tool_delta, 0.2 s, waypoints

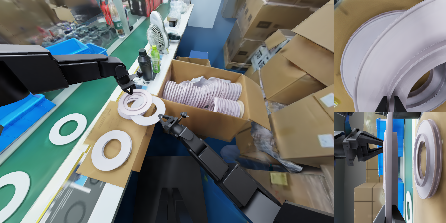R -35 443 225, -75 0 66, 0 100 0, 4. L -219 431 381, 2 100 -2, 63 -3 -78, 6. Base. Camera 543, 0 87 50, 100 0 0

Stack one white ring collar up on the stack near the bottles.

R510511435501500501496 L482457522503500500494
